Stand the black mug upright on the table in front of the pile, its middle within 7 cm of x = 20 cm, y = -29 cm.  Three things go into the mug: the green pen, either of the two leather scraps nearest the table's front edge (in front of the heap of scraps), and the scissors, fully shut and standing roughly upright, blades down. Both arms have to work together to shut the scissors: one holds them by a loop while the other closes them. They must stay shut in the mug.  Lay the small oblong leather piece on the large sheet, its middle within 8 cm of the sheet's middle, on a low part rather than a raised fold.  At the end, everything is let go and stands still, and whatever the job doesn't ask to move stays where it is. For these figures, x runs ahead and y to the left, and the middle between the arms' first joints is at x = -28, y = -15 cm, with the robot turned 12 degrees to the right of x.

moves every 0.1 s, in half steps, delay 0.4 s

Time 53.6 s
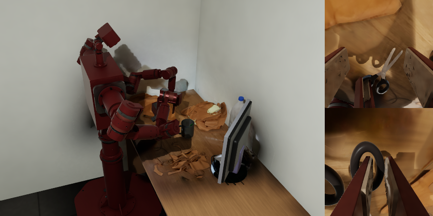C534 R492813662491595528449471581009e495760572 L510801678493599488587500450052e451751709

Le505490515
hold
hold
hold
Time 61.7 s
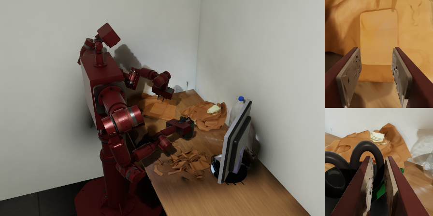C534 R543795646570515570572485432009e448786537 L496793708488589545591528470028e452746720

R503502499
R501502498487502510493
R497502497476504523491
R493502497468508532500
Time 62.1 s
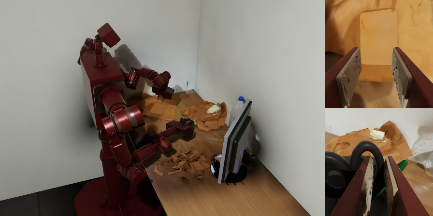C534 R543797646570514570571485432018e448786538 L496793708488589545591528470028e452746720

R493500495461510538500
R489496496464508535500e503460594
R488492493468506530500e537474562
R488486487478504517500
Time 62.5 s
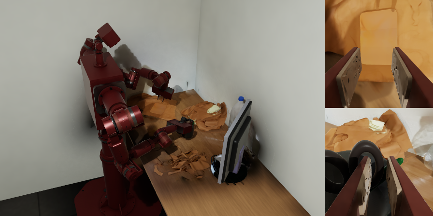C534 R543798645569531566572484432012e445784545 L496793708488589545591528470028e452746720

R485482483493502508500
R477470476497500503512e511516478
R471456471500500500512e515522467
R471452469501500498518
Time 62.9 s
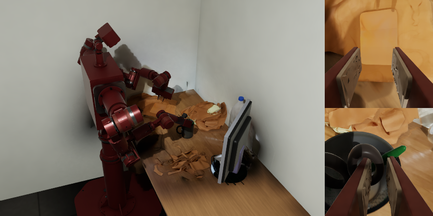C534 R540797643560563549572484432012e443776563 L496793708488589545591528470028e452746720

R470450468500500500516
R477462478499500502513e522512483
R486474486500500500510e540518475
R497488492
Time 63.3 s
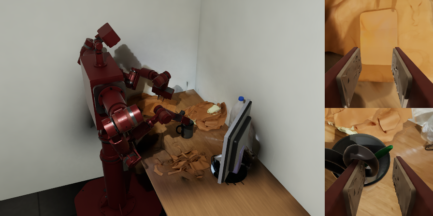C534 R536790638560564548572484432030e445777561 L496793708488589545591528470028e452746720

hold
hold
hold
hold
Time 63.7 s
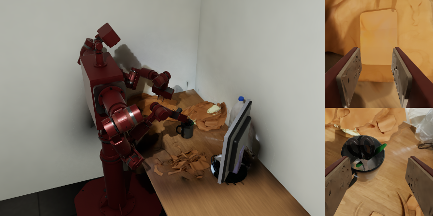C534 R531783633560564548572484432049e447779558 L496793708488589545591528470028e452746720

hold
hold
hold
hold
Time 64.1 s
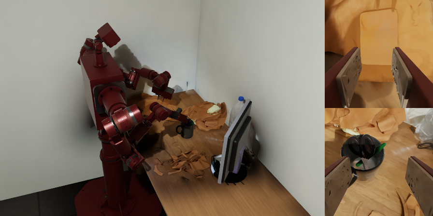C534 R531783633560565548572484432049e447779558 L496793708488589545591528470028e452746720

hold
hold
hold
hold
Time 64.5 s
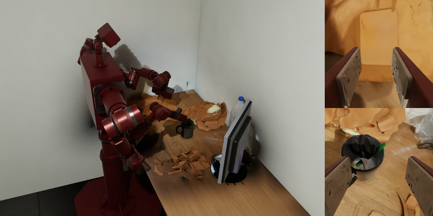C534 R531783633560565548572484432049e447779558 L496793708488589545591528470028e452746720

hold
hold
hold
hold
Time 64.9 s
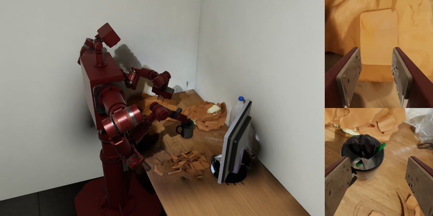C534 R531783633560564548572484432049e447779558 L496793708488589545591528470028e452746720

done
